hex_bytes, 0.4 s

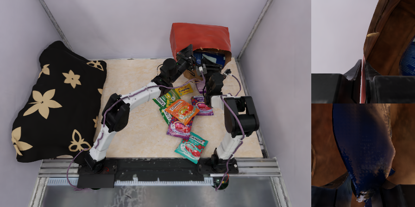R 228 709 675, 4 -11 99, -10 99 11, 27. L 153 608 654, 70 -23 68, 35 93 -4, 4. Camera 957, -3 87 50, 100 3 0

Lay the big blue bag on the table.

80780580280A803800FFF7E68077F97E97F47CBFFF
